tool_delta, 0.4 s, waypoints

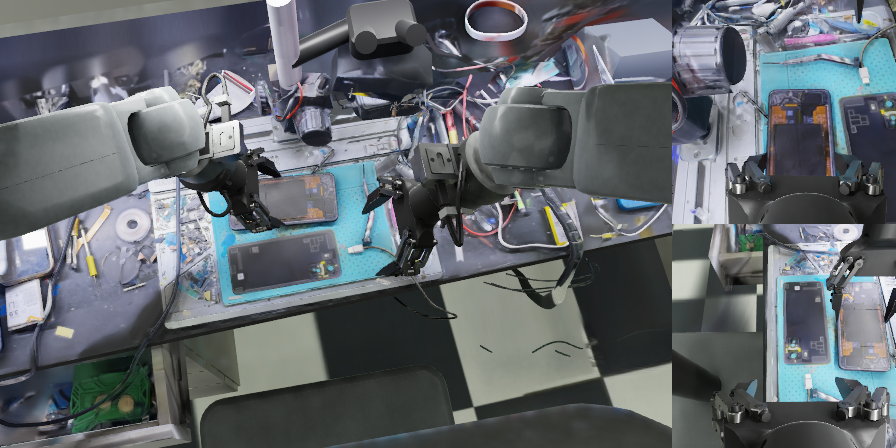R 49 866 273, -46 88 -9, -19 0 98, 89. L -84 940 363, 42 90 9, 11 5 -99, 77. Camera 958, 0 94 33, 100 0 0

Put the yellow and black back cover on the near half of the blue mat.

R499499500500500500501 L498499500501499499512
